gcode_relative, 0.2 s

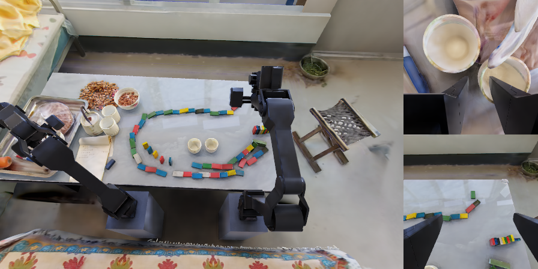R 349 -227 272, 76 0 -65, 0 -100 0, 86. L 259 601 48, 17 15 -97, 81 -59 5, 26. Camera -149 -39 845, 50 -1 -87, 2 -100 2

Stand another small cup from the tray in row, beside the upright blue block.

T1 G91 G1 X0.0 Y0.0 Z0.0 A0.0 B0.0 C0.0 S86.0
T2 G91 G1 X0.6 Y-0.3 Z0.0 A-0.2 B0.1 C-0.2 S0.0
